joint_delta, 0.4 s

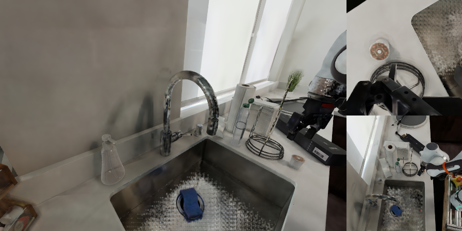R joints -24 -16 2 -158 3 146 -3, 367 -141 164, 4 2 -100, 37 93 3, 82. Camera 271 487 434, 75 -52 -42, -55 -83 5

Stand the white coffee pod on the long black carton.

R460588482520460553532499
